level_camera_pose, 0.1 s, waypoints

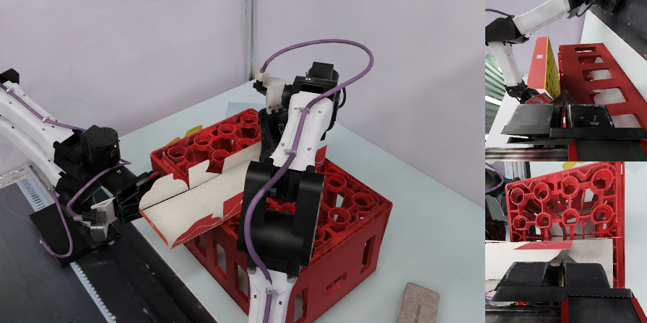R 47 584 699, -53 68 51, 79 18 58, 0. L -118 613 579, 74 11 -66, -8 99 7, 0. Camera 817, 0 65 76, 100 -1 0
R512646425447568551579518558000 L470653395574511434492599507000

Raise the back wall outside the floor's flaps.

R511648425447570549579520558000 L471644395574514434489599509000
